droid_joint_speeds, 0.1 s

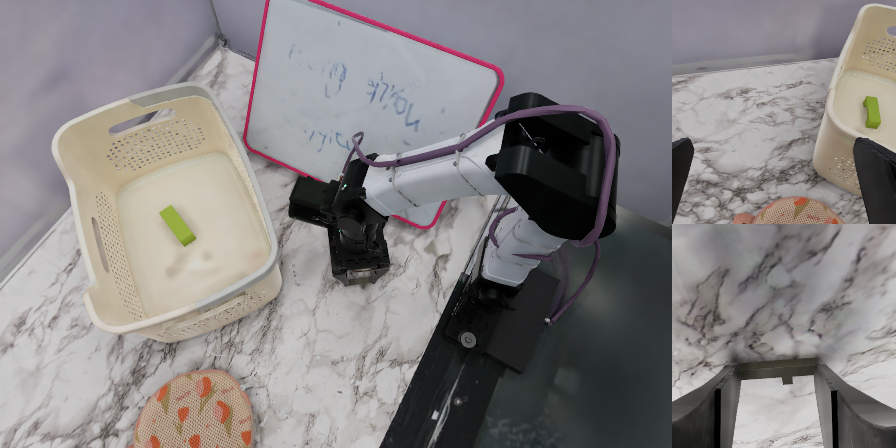R joints 13 92 45 -45 0 66, 207 -227 14, -4 -1 -100, -81 -59 3, 44. L joints -28 52 59 -10 -10 -7, 311 184 381, 96 -28 -6, -27 -96 11, 92. Camera 136 -8 754, 19 -35 -92, -87 -49 1

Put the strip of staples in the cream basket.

[0.01, -0.28, 0.40, -0.70, 0.00, 0.01, 0.56, 0.00, 0.00, 0.00, 0.00, 0.00, 0.00, 0.00]
